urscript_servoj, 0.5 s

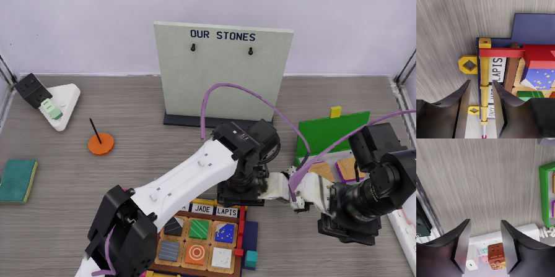R joints 9 79 74 -79 -15 -71, 228 -251 183, 6 28 -96, 99 -14 2, 39. L joints -47 147 137 -73 7 51, 348 -55 45, -1 -18 -98, -99 13 -1, 26. Camera -11 2 861, 54 -1 -84, -1 -100 1
servoj([0.1650, 1.3750, 1.2955, -1.3804, -0.2699, -1.2435]) # right
rq_move(141) # right
servoj([-0.8154, 2.5703, 2.3886, -1.2699, 0.1287, 0.8843]) # left
rq_move(179) # left

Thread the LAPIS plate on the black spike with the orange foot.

rq_move(139) # right
servoj([-0.8168, 2.5758, 2.3728, -1.2547, 0.1323, 0.8823]) # left
rq_move(178) # left
